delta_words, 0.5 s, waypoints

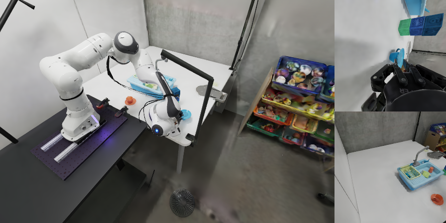R 99 789 726, 45 49 74, 25 -87 42, 27. Camera 848, 0 71 70, 100 1 0

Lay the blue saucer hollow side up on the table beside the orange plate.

R right 5 down 9 near 2 tipaway 0 open 1
